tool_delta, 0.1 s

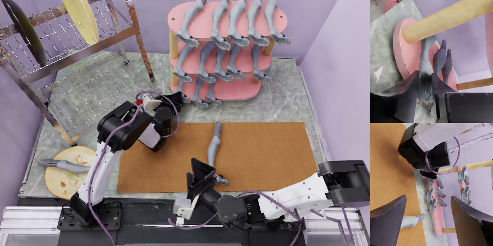R 39 780 301, -72 11 68, 16 -94 32, 67. L -9 886 666, 8 2 100, 45 -89 -1, 20. Camera 944, 2 86 52, 100 -3 0

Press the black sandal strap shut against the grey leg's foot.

R500500500500500500499 L500497499501500501480
